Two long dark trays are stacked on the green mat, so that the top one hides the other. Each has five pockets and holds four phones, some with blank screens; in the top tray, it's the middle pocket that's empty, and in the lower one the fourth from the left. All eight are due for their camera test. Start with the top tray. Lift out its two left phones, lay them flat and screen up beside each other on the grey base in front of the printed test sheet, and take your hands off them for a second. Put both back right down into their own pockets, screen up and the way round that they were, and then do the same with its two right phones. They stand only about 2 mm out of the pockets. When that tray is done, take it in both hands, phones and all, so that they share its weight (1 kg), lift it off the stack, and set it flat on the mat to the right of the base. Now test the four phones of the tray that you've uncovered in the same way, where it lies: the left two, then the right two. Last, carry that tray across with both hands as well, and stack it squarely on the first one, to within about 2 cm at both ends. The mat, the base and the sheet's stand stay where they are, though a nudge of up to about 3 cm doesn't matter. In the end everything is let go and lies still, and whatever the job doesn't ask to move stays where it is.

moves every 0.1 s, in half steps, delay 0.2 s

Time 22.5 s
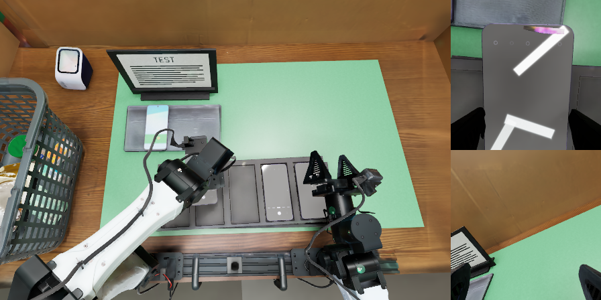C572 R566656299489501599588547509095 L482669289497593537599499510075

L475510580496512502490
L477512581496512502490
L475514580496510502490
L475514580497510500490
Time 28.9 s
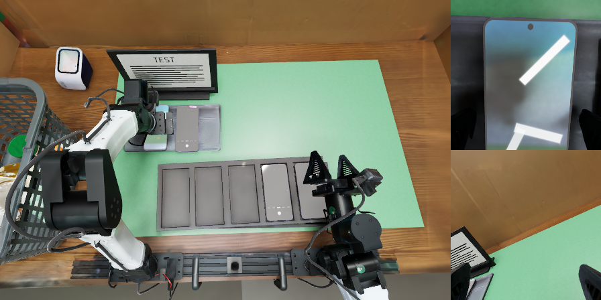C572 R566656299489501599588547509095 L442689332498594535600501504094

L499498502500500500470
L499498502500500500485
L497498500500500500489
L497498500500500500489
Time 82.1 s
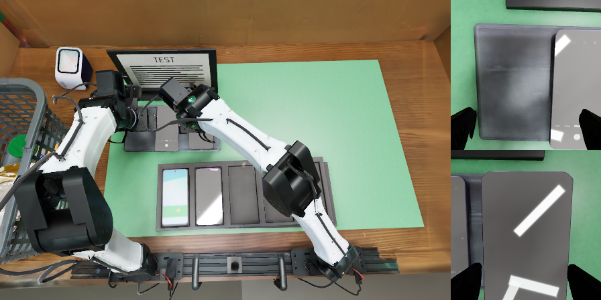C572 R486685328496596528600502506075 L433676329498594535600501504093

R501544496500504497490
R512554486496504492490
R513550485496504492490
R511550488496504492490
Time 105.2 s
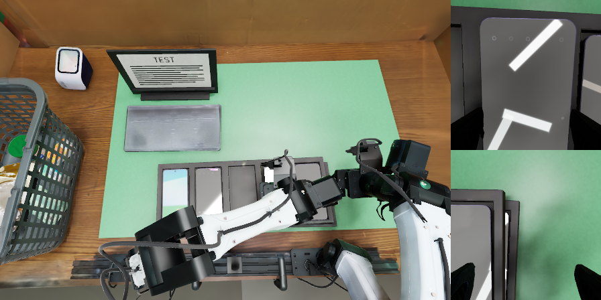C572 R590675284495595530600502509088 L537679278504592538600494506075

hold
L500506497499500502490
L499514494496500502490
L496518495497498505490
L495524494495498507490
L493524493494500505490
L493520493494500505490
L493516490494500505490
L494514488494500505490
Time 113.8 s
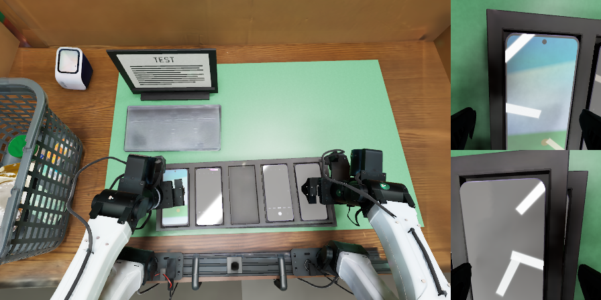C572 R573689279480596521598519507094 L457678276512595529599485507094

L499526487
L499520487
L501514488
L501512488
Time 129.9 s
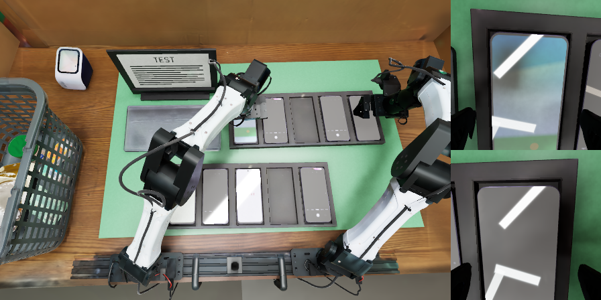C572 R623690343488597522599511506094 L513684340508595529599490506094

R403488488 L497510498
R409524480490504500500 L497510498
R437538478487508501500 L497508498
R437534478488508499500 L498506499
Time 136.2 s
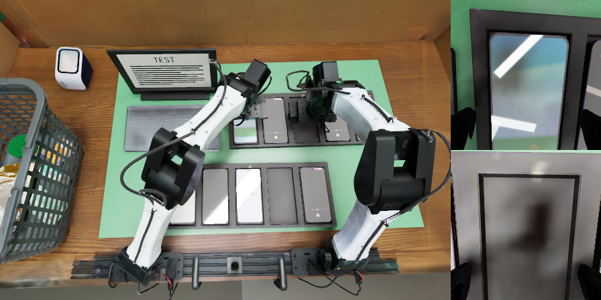C572 R571695340496597522600503508094 L513684340508596528599490506094

R502508497
R502508497
R502508497
R502508497
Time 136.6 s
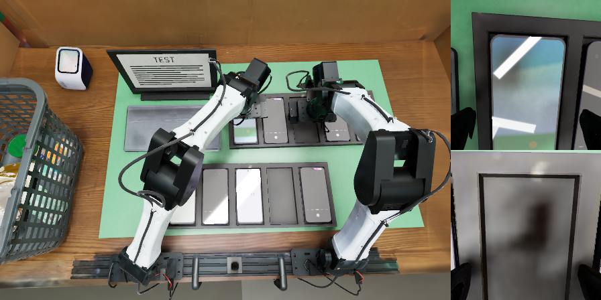C572 R571695340496597522600503508094 L513683341508595529599490506094

R502508497 L502494501501500498500
R502508497 L502488504
R502508497 L504480505505500496500
R502508497 L504474508506500495500
R502508497 L504480505
R502508497 L502490504
R502508497
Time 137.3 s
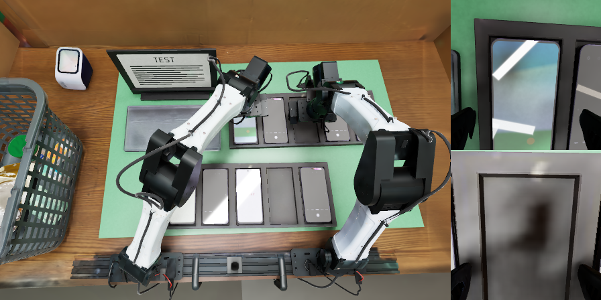C572 R571695340496597522600503508094 L513680341509595531599488505094

R502508497
R502508497
R502508497
R502508497
R502508497
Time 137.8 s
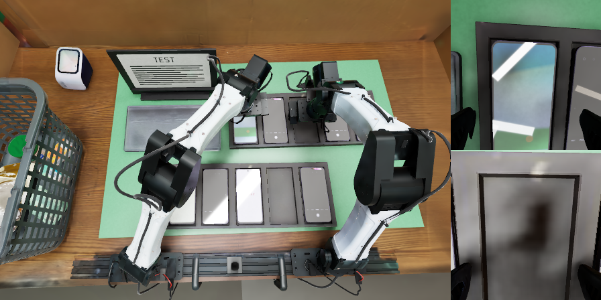C572 R571695340496597522600503508094 L514679341510594532599488505094

R502508497
R502508497
R502508497
R502508497 L501502498
R502508497 L502502497
R501486506500502500500 L501502498
R500466514504502501500
R503460507503502500500
R500456503501500498500
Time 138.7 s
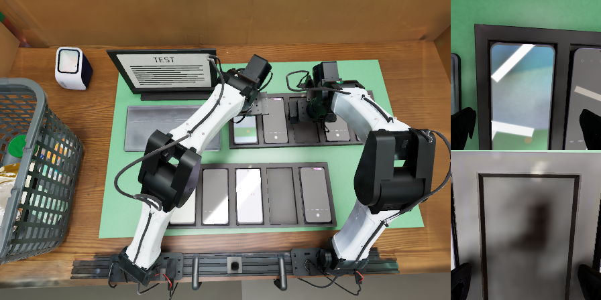C572 R571695339496598521600503507094 L514679342510594532599487505094

R499456509
R499456519509498501500
R497456525513498502500
R495458524512498501500
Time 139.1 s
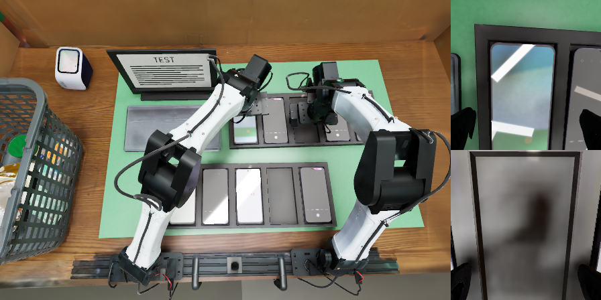C572 R571694336497599516600502506094 L514679342510594532599487505094

R497458522510498503500
R497458522510498503500
R496464519510498503500
R497472510509498501500
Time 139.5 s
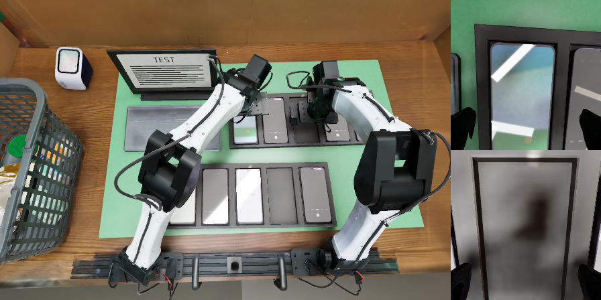C572 R571693337497598517600502506094 L514679342510594532599487505094

R498478506506498502500
R498482506
R499492504
hold
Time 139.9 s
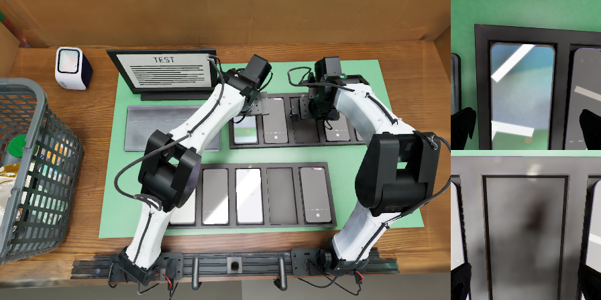C572 R571690339497598520600502506094 L514679342510594532599487505094

hold
hold
R527496500
R549492500
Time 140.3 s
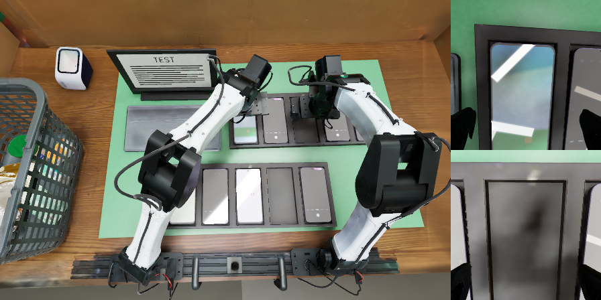C572 R571689340497598521600502507094 L514679342510594532599487505094

R562490502
R550490506
R538492505
R529494504
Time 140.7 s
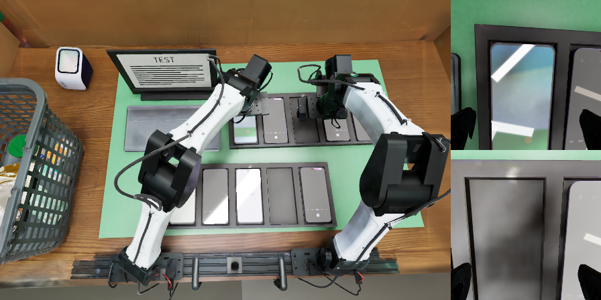C572 R578688339497598520600502506094 L514679342510594532599487505094

R533494501
R533496501
R528496502
R525498503
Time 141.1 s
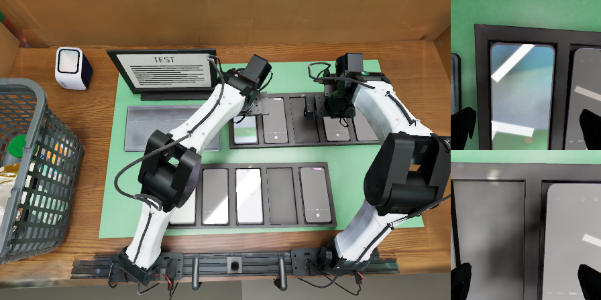C572 R582687340497598521600502507094 L514679342510594532599487505094

R523500502
R523502502
R523502502
R517504500
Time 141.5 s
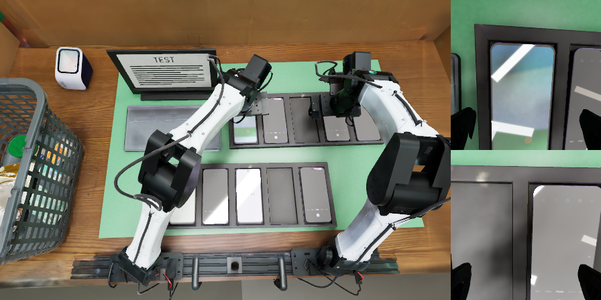C572 R585686340497598521600502508094 L514679342510594532599487505094

R512506501
R507508500
R507508500
R506510499
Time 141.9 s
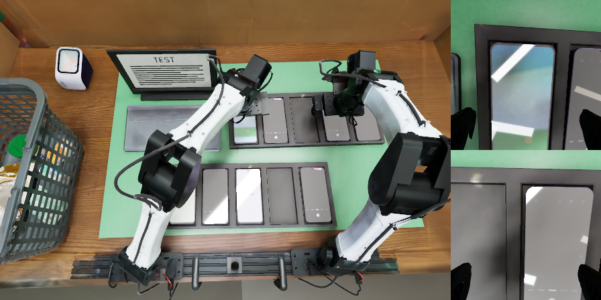C572 R587686341497598522600502508094 L514679342510594532599487505094

R507510497
R507510497
R504510498
R501510498
R500510500
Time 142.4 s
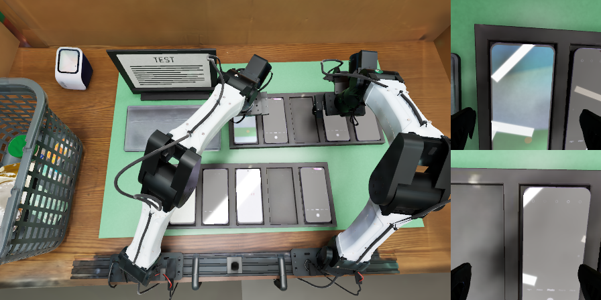C572 R588685341496597522600502508094 L514679342510594532599487505094

R500510500
R501510498
R500510500
R501510498
R500508500
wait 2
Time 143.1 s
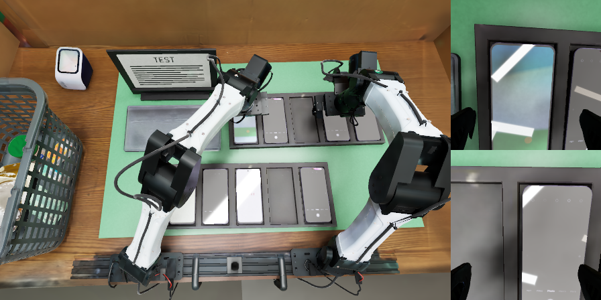C572 R588686340496598521600502507094 L514679342510594532599487505094

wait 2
R501482506506500499500 L503484502503500500500
R502466511511500498500 L504466505507500497500
R501440513517500497500 L504440508512500494500
R502412514524500497500 L506416509517500490500
R504418488522500496494 L489422485516500492500
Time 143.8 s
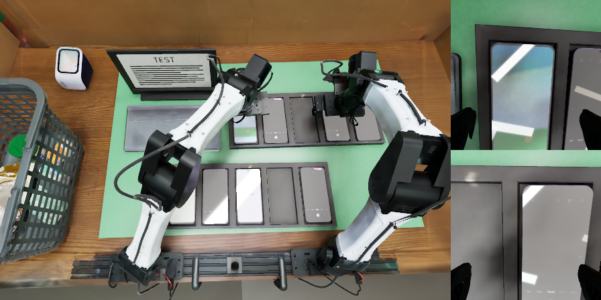C572 R588686340496598521600502507094 L514678342510594532599488505094

R506430460520502497494 L470438459513500495500
R507462431511502498500 L453470432506500502500
R506488433 L459494444
R505498430 L457506443500500507500
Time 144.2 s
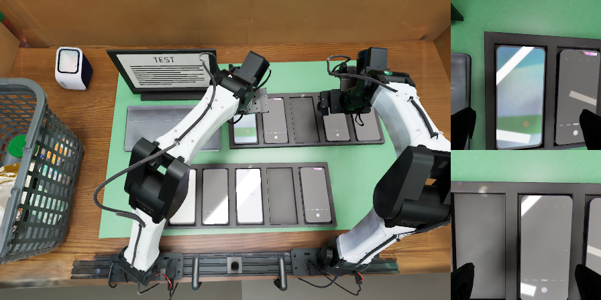C572 R589678339497595530600500507089 L512670338514591538598483504094

R505498427 L452506439501500508500
R505494417 L443502428501500508500
R503488436 L455492449505500506500
R502492435 L455494449505502506500
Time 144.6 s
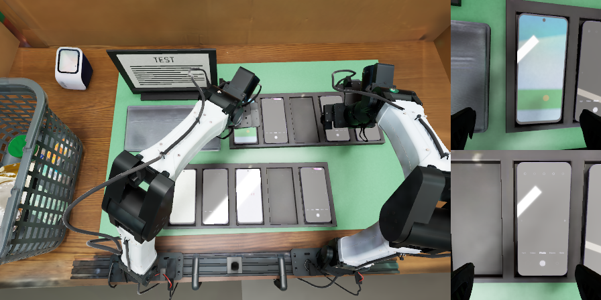C572 R590679328498596529600501506089 L505672328512593536599486505094

R502498428502498501500 L451502441504502508500
R503500416 L442508430502502511500
R502496435 L454502448503500510500
R499498433 L455502449506500509500
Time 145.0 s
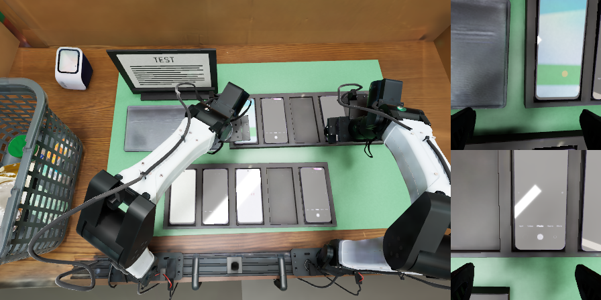C572 R592679318498596529600501506089 L498672318510593536599487505094

R500504424 L451506441503500510500
R501506412 L442510427502502511500
R500504431 L455506446503502510500
R497506432499498502500 L455508446503502510500
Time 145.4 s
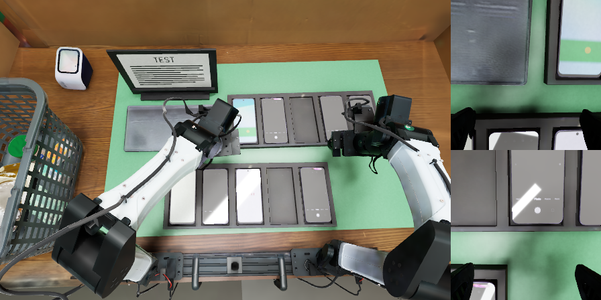C572 R593678309498595530600501505089 L491672308508593536599490505094

R497510424 L451512441503502510500
R499512411 L443514428502502511500
R497508432 L455508446503502510500
R496510433 L456510444503502510500
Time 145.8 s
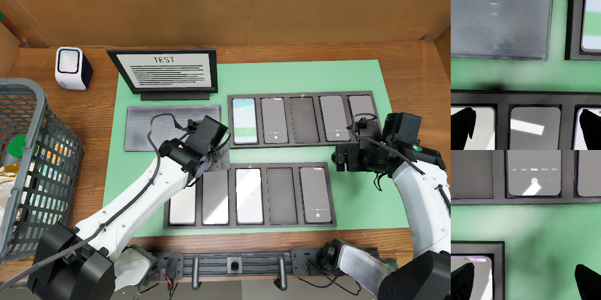C572 R594679298498595530600501504089 L484673298505593536600492505094

R496514426 L449518434499502512500
R498516413 L441520424498502513500
R495512435 L454516443499502512500
R491512461 L457526450502502511500
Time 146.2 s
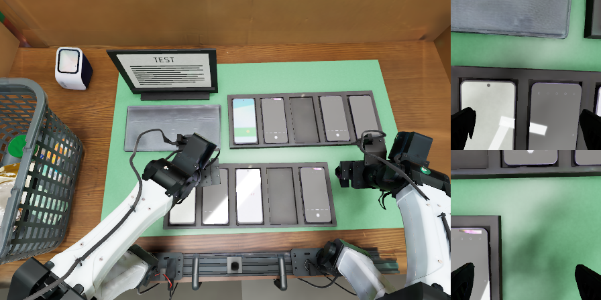C572 R596679288498595530600501503089 L478673289504593536600494506094

R488512479499494504500 L459536451499502512500
R487514481 L459540451499502512500
R487514484 L466534461500502510500
R487514484 L472530468500502510500
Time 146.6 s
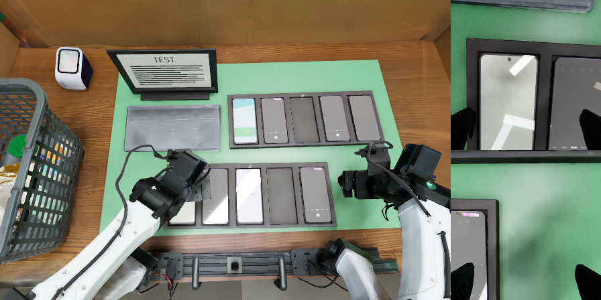C572 R597679283498595531600501505089 L472676280501593536600496506094

R487514484 L478524479501502508500
R492510487 L484526488503502507500
R495504494 L487528494503502507500
R498502496 L487530491500502507500
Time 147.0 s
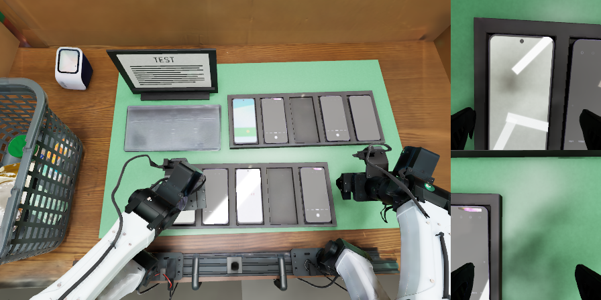C572 R596680282496595530600502506089 L469679276500593536600498505094

L487530491500502507500
L487532491499502509500
L487532491499502509500
L487530491497502508500
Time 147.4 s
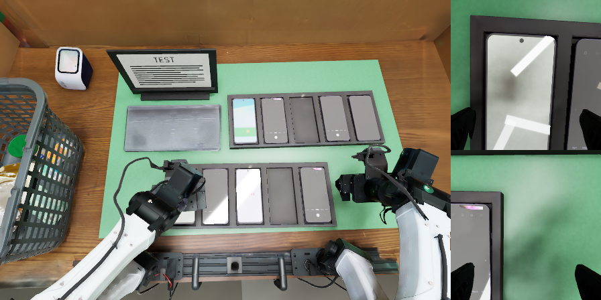C572 R595680281496595530600503506089 L469682276501593537600497505094

L487524491497502508500
L487520491497502508500
L487518491497502508500
L487518491497502508500
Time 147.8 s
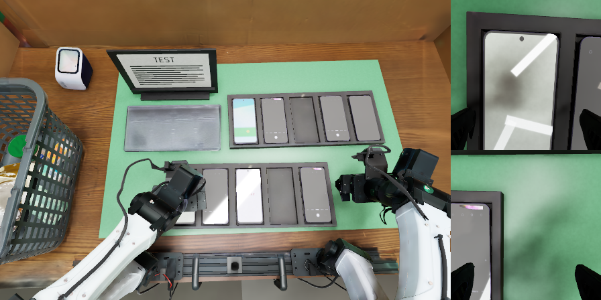C572 R595680281496595530600503506089 L469683276501593537600497505094

L487518491497502508500
L489514495498500506500
L492506497
L496502499
